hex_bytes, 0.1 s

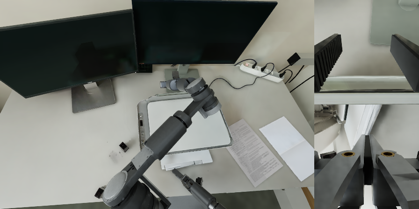R 129 742 47, -58 55 61, 37 84 -41, 0. L 101 586 449, -8 78 62, 99 0 13, 56. Camera 770, 5 87 48, 100 -6 0

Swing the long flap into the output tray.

7F67DA801800800800FFF80080080080080080036E
